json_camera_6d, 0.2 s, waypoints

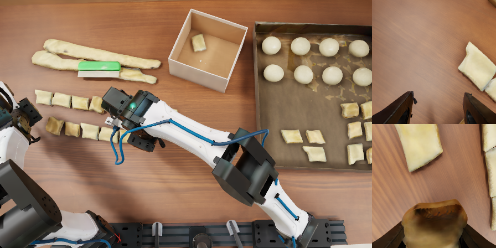R -102 36 882, -3 26 96, 39 -88 26, 43. L -464 -32 888, -36 -25 90, 80 -57 17, 45. Camera 919, -1 -29 -96
{"right": {"position": [-0.102, 0.036, 0.882], "rotation": [-0.920, -0.386, 0.072, 0.391, -0.884, 0.256], "gripper": 0.043}, "left": {"position": [-0.464, -0.032, 0.888], "rotation": [-0.473, -0.782, -0.407, 0.802, -0.573, 0.168], "gripper": 0.045}}

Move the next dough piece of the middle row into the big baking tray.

{"right": {"position": [-0.063, 0.038, 0.880], "rotation": [-0.899, -0.426, 0.097, 0.437, -0.864, 0.252], "gripper": 0.042}, "left": {"position": [-0.464, -0.032, 0.888], "rotation": [-0.473, -0.782, -0.406, 0.802, -0.573, 0.168], "gripper": 0.045}}
